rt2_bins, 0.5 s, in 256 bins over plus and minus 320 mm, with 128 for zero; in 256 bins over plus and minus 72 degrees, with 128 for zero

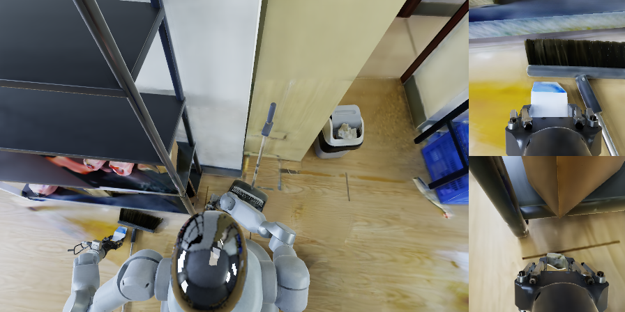R 401 133 18, 10 48 -87, 98 -21 0, 31. L 181 626 24, 54 -6 -84, -12 -99 -1, 61. Camera 6 -34 1565, 44 1 -90, 7 -100 2

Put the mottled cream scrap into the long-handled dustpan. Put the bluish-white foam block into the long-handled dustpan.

0 128 127 135 128 128 128 255 128 128 133 128 128 128 203
